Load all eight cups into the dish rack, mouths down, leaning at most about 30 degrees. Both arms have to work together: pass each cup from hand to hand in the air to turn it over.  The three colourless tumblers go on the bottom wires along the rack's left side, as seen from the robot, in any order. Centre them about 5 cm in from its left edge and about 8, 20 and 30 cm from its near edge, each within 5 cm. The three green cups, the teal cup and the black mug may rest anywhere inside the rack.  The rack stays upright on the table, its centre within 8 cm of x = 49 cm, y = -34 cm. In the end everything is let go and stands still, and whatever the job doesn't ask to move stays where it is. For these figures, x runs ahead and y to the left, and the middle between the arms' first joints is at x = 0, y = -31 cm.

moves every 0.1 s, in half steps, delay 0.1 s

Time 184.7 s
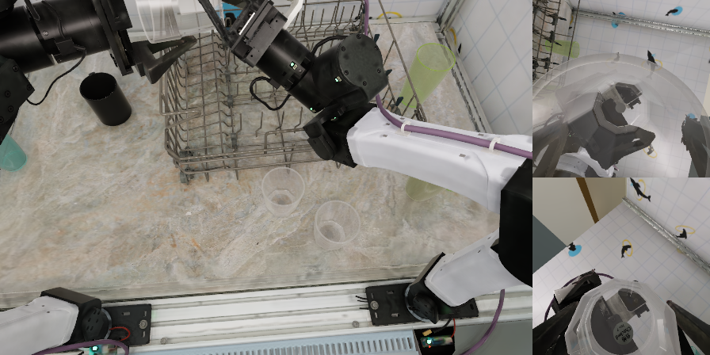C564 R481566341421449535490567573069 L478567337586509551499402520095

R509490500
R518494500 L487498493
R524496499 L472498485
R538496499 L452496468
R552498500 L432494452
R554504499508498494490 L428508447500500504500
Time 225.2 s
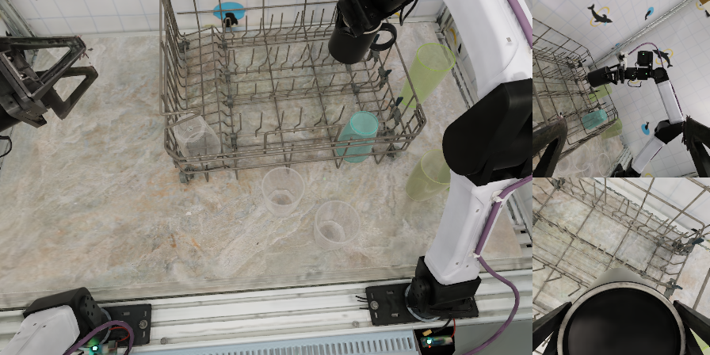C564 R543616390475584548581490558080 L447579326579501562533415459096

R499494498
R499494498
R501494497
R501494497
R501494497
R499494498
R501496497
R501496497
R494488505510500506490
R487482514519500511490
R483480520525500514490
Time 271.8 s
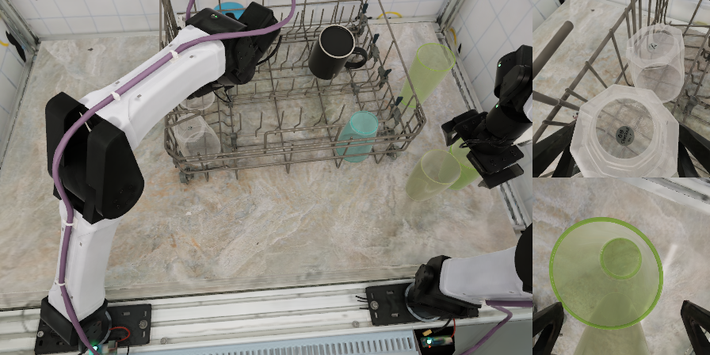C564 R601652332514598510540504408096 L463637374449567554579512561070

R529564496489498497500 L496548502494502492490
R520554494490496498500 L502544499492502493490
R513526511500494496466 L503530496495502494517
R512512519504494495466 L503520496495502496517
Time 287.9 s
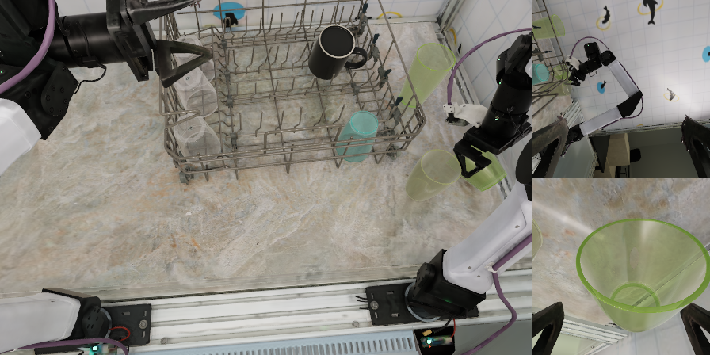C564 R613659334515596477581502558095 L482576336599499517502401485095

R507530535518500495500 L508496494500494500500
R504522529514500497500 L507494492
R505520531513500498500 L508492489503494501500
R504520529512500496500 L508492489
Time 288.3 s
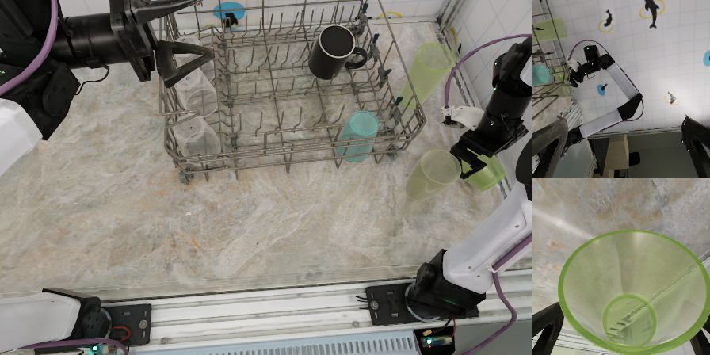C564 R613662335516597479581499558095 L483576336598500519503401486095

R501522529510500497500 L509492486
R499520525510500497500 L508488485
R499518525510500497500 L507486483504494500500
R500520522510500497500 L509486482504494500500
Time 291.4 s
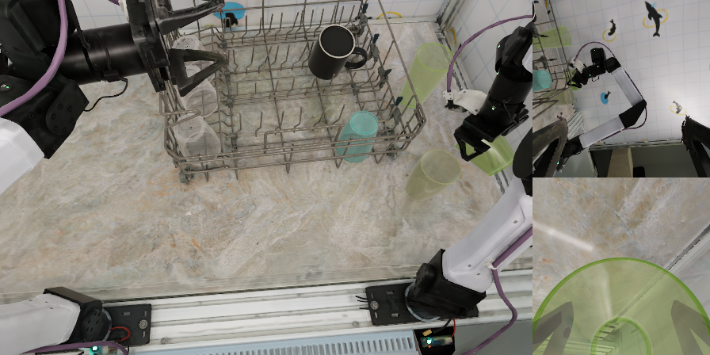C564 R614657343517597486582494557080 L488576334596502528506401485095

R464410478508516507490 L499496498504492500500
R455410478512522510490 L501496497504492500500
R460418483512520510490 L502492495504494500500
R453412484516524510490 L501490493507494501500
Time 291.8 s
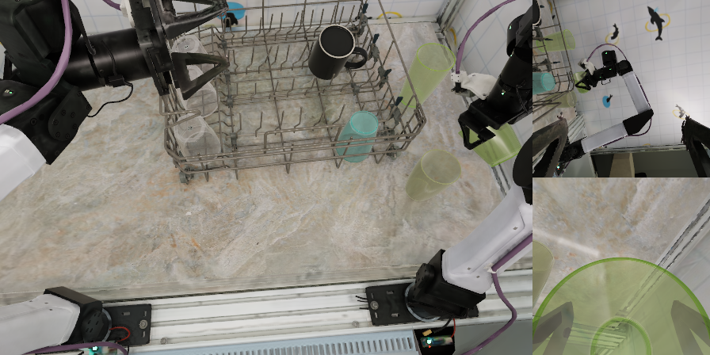C564 R609645343513599490587494549080 L489577334595503532508401486095

R446410483519528511490 L499492494507494501500
R448420482517526511490 L499494494507494501500
R442418483520530512490 L500496496504494500500
R437416483521534514490 L500496496504494500500
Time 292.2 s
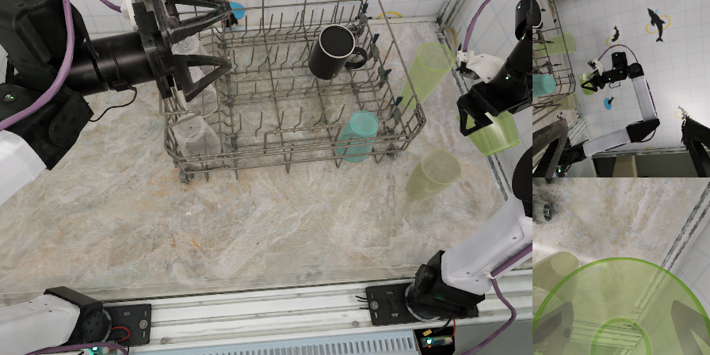C564 R602635343508600497592494538080 L489578333594503534509402484095

R444426484518530513490 L500494496504494500500
R438424485522532516490 L499494494507494501500
R433424483523536518490 L499494494509492500500
R441432485520532517490 L499494494506494499500
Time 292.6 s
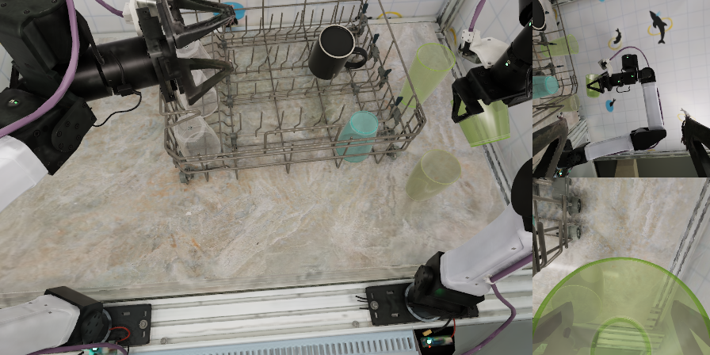C564 R594627343502600505597497524080 L490579333593504536510402484095

R433430487521534519490 L499494494508494498500
R427432490520538521490 L498492496509492500500
R436442490518532518490 L498490496511494499500
R430442491517534520490 L500486496513494498500
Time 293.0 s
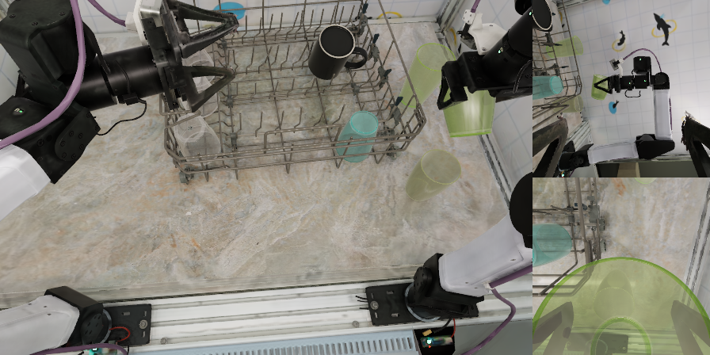C564 R585621343497599512599502511080 L490582332592505538512402485095

R428442492516538523490 L499490494513494498500
R436446494514532522490 L499488494513494498500
R432446494514534527490 L497484495514494497500
R427444495513538529490 L498482496516492496500
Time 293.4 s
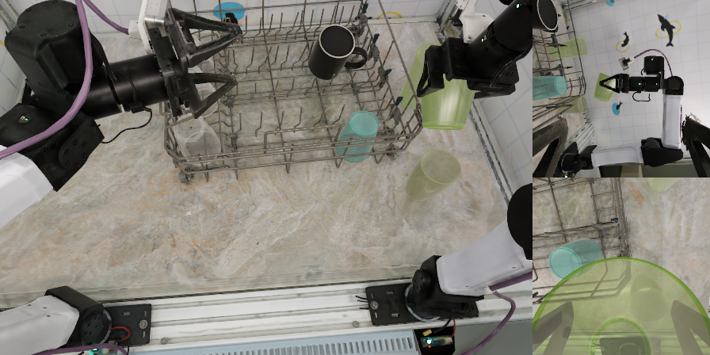C564 R573615344489598518599512495080 L491584332591507540514402485095

R436450493513532525490 L498480496515494494500
R428446496512534528490 L500480496515494494500
R425444498511538530490 L498478496518494495500
R437448501512532528490 L497476495518494495500
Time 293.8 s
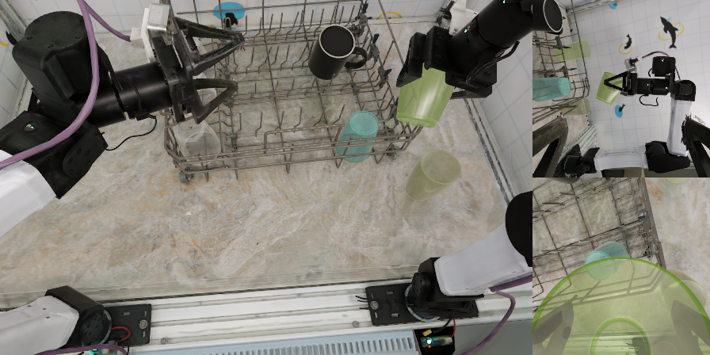C564 R562612344482596521595523480080 L492587331590508543516402485095

R432448499511534530490 L497478495518494495500
R428446503510536533490 L500478496520492494500
R438446507513530529490 L500478496517494494500
R433442510515530533490 L500478496519494493500
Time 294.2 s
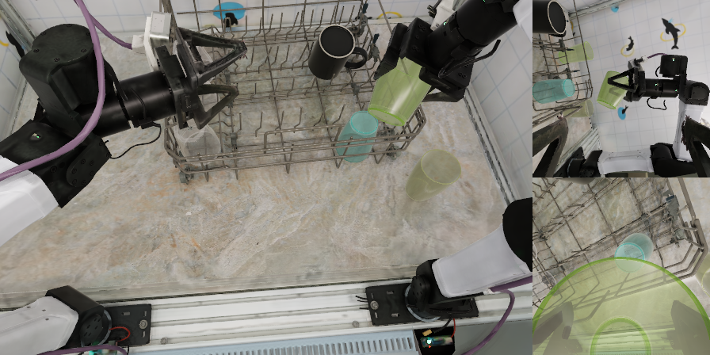C564 R551609343474594521588532466080 L492589330589508545517403483095

R429442512512536537490 L499478498519492493500
R440446510514528531490 L498474496519494493500
R435442509513528534490 L498474496519494493500
R430438509513532538490 L498474496519494493500
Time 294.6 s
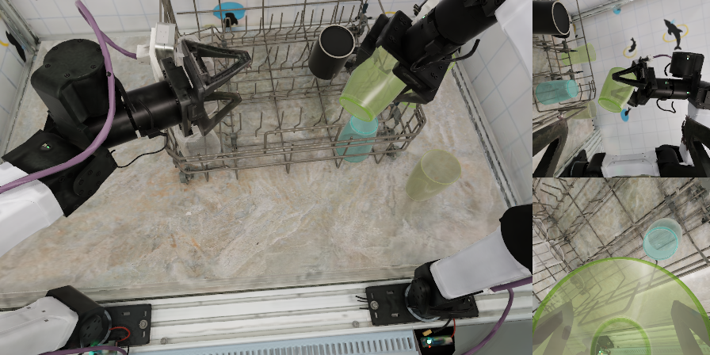C564 R542607343467592523578540452080 L493592330588507547518403482095

R418434506510532542490 L500478496519492493500
R415434505509534545490 L500480496520492492500
R443444507509526536490 L499474498519494493500
R448446509509526536490 L497472499519494493500
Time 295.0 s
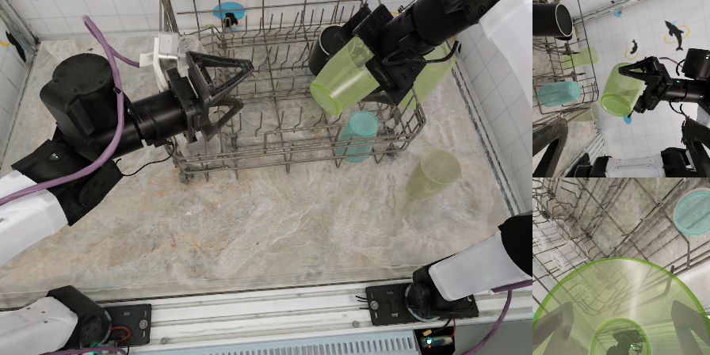C564 R530603342458587526564549441080 L493595329587507549519404481095

R452450507508524534490 L497468499520494492500
R454452506509518531490 L499472498519496493500
R457454504508516529490 L499472498516496492500
R464456505509514527490 L499468498516496492500
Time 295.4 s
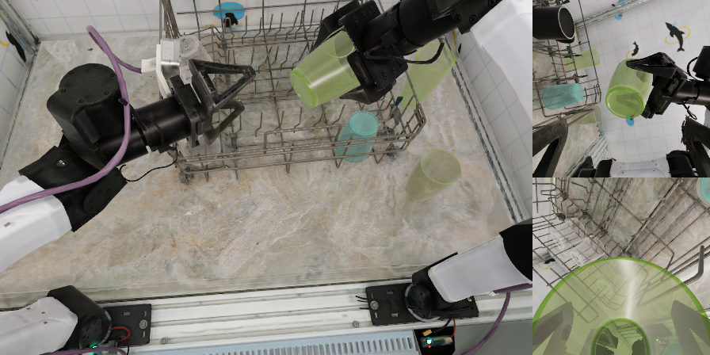C564 R524601342452583529552554434080 L494596329586506551520404479095

R468458503510512524490 L499470498516496492500
R471458501511510521490 L499470498516496492500
R479460504512506519490 L497468499516498492500
R481460503512506519490 L497466499514498493500
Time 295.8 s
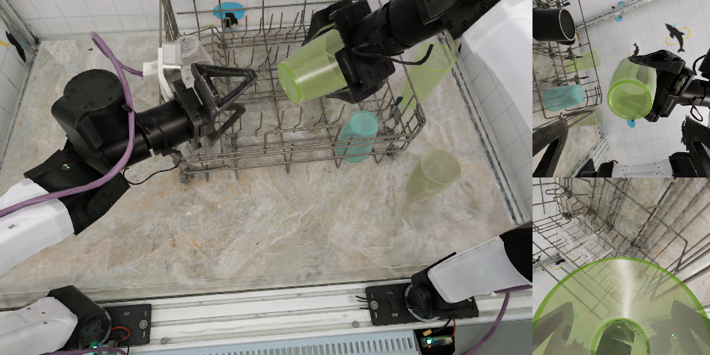C564 R520600342449581530545555430080 L494597329585506552520405478095

R481460503512506519490 L500468500514498493500
R478460500512504519490 L500470500514498493500
R477458498514504518490 L502472499514498493500
R482460500515502517490 L500472500512498492500
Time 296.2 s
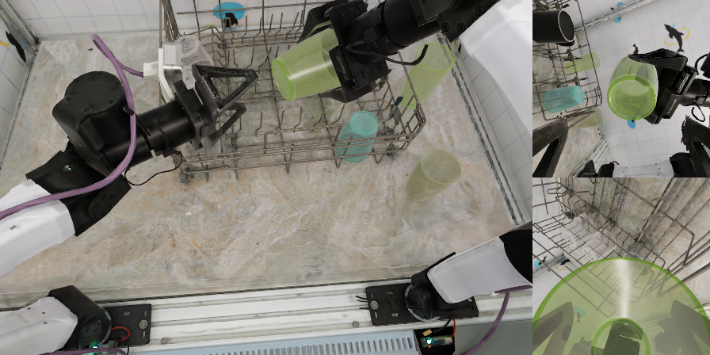C564 R518599342448580530542555427080 L494597329585505553520405477095

R489462501514502515490 L500470500512498492500
R496462505515500512490 L498470501512498492500
R496462505515500512490 L498470501512498492500
R496462505517498511490 L498472501512500492500
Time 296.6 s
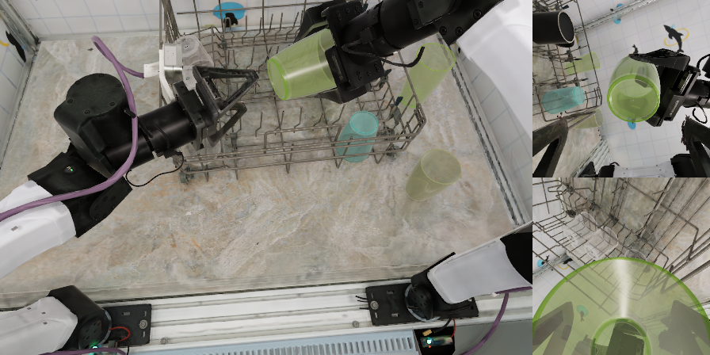C564 R516599342447579530540555427080 L495597329585504553520405476095

R496464505517498511490 L498474501510500493500
R497468504514498511490 L497482499507500496500
R497478504510500506490 L500490500
R497490508506500504490 L500496500
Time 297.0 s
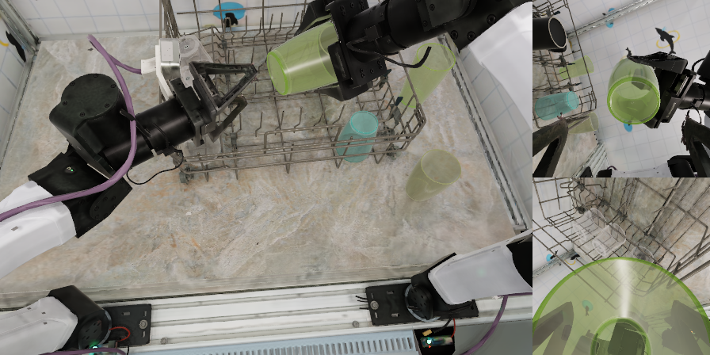C564 R516595341443574535537561431080 L495594329585499553517406472095

R499500507
R500504504
hold
hold
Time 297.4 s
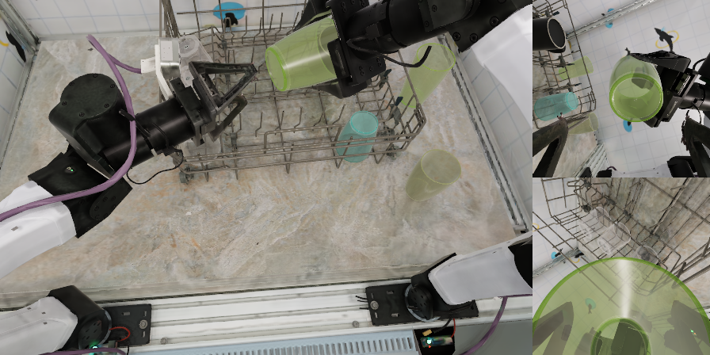C564 R516595342442573536537563431080 L495594329585499553517406472095

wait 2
L527492509501502497500
L555486519502504495500
L564484523502504495500
L567480533502502495500
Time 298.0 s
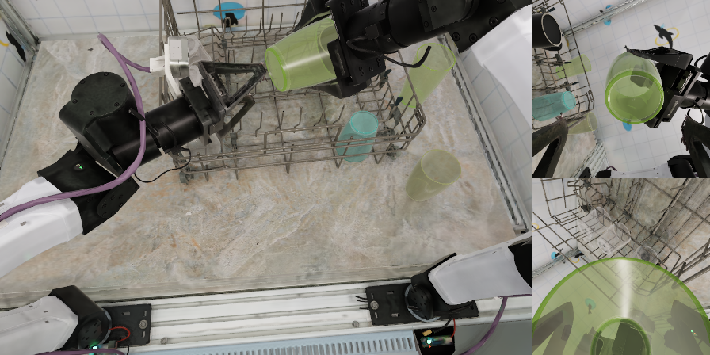C564 R516595342442573536537563431080 L501594330586499551517406471095

L559476537503498492500
L551474534503498492500
L542482530501498493500
L528488524
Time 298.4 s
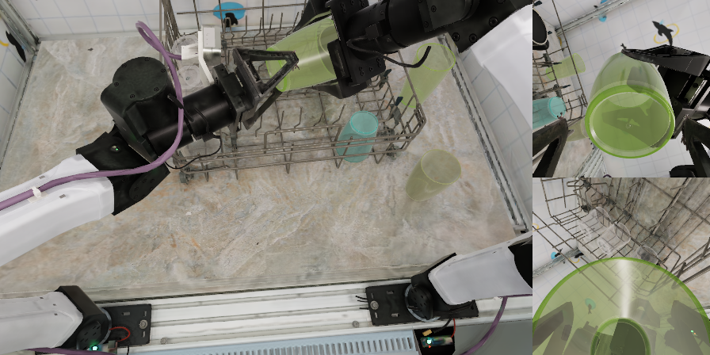C564 R516595342442573536537563431080 L509593334586498550515406469095

L522488520
L516490514498498496460
L513492511498498496460
L512494510498500496468
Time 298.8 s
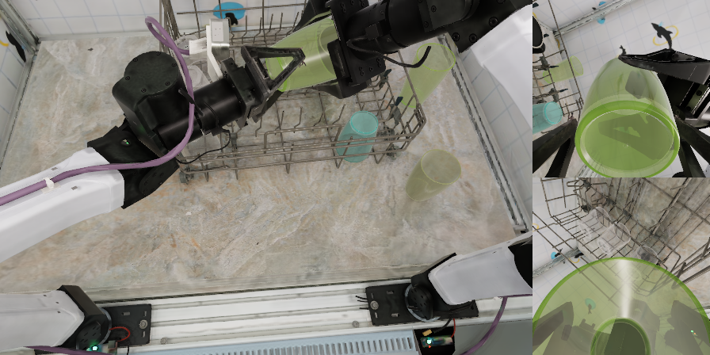C564 R516595342442573536537563431080 L510592335586497551515406469074

L510496511498500496476
L509496509498500496476
L511494508498500496476
R500500500499500498518 L509496509
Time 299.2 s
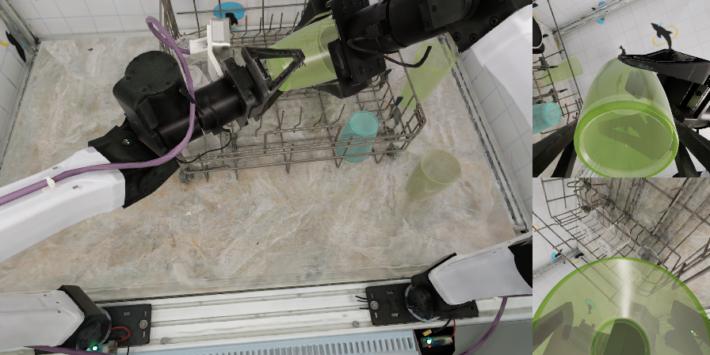C564 R516595342443573536537563431080 L511592335586497551515406469070

R499500498499500498518 L505494506
R496500497498498501514 L502494504
R496500497 L499490498
L498488496
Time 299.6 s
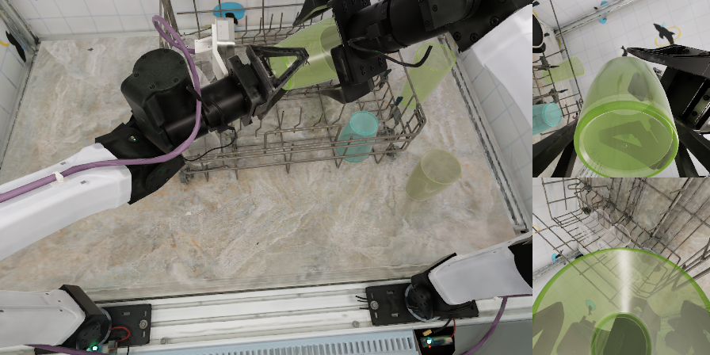C564 R516595343443574536537563431095 L512593337586497551515406471070

L498488496
R507488492 L489490492
R518476486 L483492489
R535456475 L468492481
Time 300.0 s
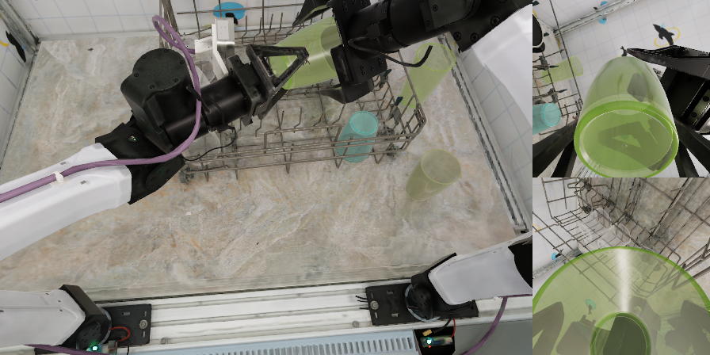C564 R516594342442573536537563431095 L512592337586497551514405471070

R549446468 L455494474
R567458463498498492500 L450504472498500505490
R575476457499494485500 L449518479494498514490
R581504452498488479500 L458538488489500526490
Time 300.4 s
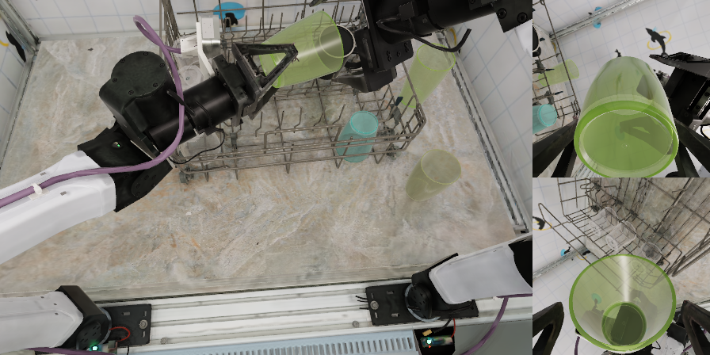C564 R522585339442572538535565433095 L507588334585493553512406468070

R584516450500484473500 L465558493483500536490
R584530450504482469500 L472566499478500545490
R583540451505478466500 L476558501478500549490
R582556453506476463500 L475548504479500551490
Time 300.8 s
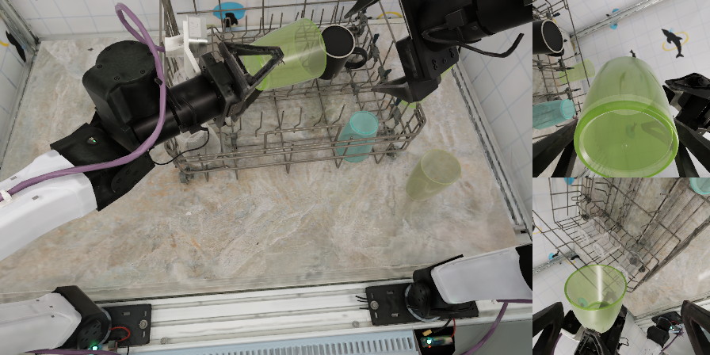C564 R535585333448577537547562437095 L503591335583509555526406476070

R583570460506476459500 L474554507478500554490
R562560472503482467500 L478564505481500546490
R562560477505482466500 L480582508475500549490
R568562479506482463500 L477592512472498555490
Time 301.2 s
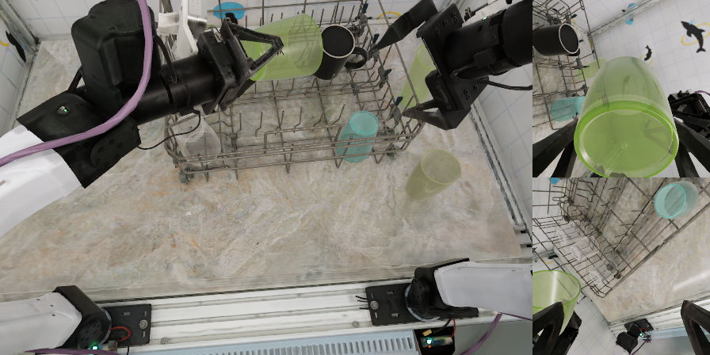C564 R544592328455582535560557444095 L501590336580525554541411481070

R562558484505484466500 L478574514475498549490
R564558485507482465500 L472568512477496548490
R567564486508480462500 L468572508475496551490
R562560489507484465500 L470570507477498548490
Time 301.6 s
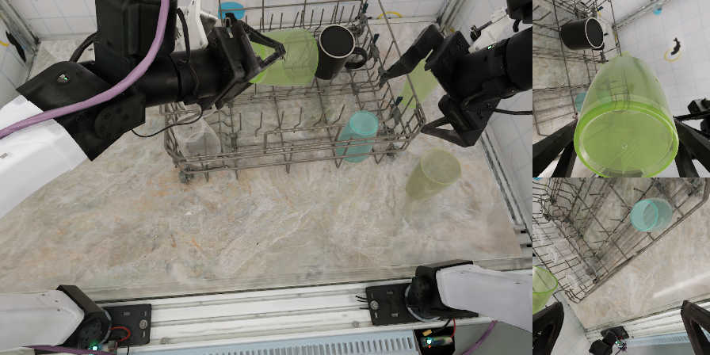C564 R552601324464587533571549450095 L501594339573543553556418489070

R563558490510482463500 L467574506475498551490
R564560494512480462500 L462578501472498555490
R561556496509484466500 L466570499475500549490
R563558497510482463500 L461574493472500550490
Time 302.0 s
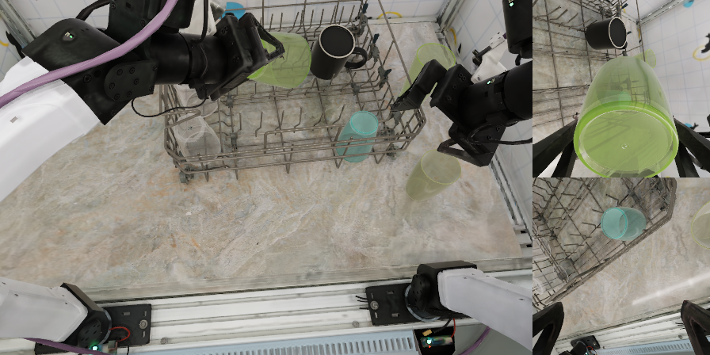C564 R559610321473590533581540457095 L499597343563558552570429495070

R566562497511480461500 L456580489469500554490
R559554497509484464500 L461570489473500548490
R563554495508482462500 L454576485470502551490
R565558496511480461500 L447580480468502555490
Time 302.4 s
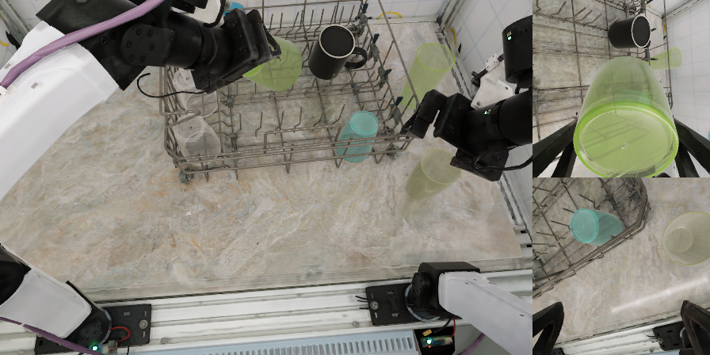C564 R566618319482592535589530466095 L497601345551571548581441502070

R558550495508484467500 L455570478472502546490
R556548496507484465500 L450574472468502548490
R555542501508484467500 L449574466468504548490
R551546499504486469500 L455566469471504544490
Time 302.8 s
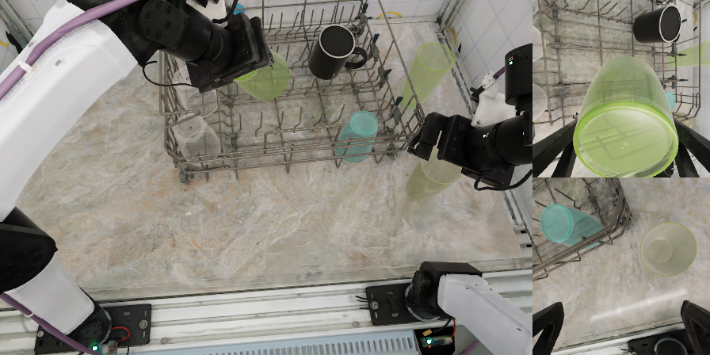C564 R572626317491592537595520474095 L493605346539582543589454507070

R548540498503488471500 L454568463470504542490
R542532499504490473500 L455564460471504540490
R541530497503492476500 L457558459472506537490
R537526497502492477500 L460554462474506533490
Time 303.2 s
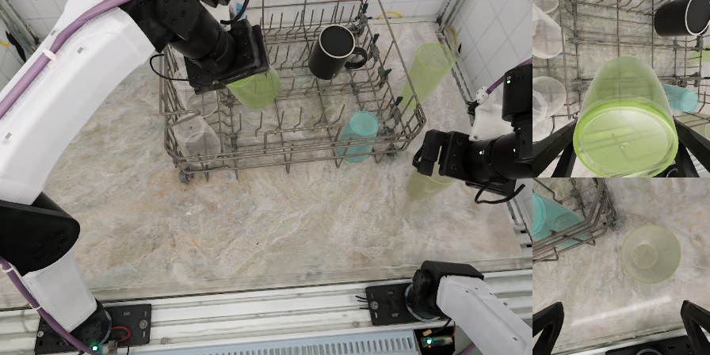C564 R576630316496592538597512480095 L491608346530587539593464510070

R533520499502496481500 L463550463477506530490
R530520501500496482500 L466548461476506528490
R530522498500498482500 L466548461476506528490
R529522496500498482500 L468548460476506528490
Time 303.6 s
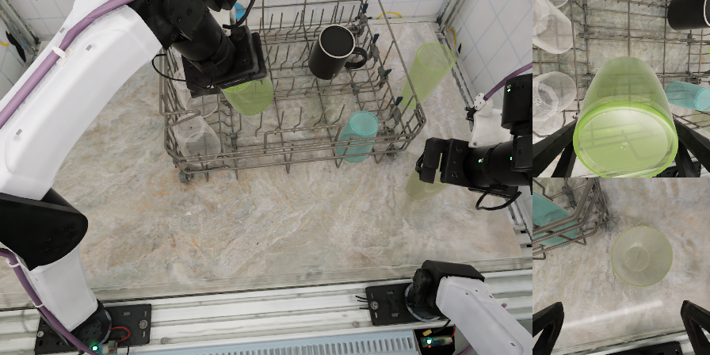C564 R578633316500592540598507484095 L489611344524590535595471511070

R531522495500498482500 L467550458474506529490
R528518497499498485500 L468546460477504525490
R524514499498500487500 L468540465481504523490
R521512501497500490500 L470536468481504521490
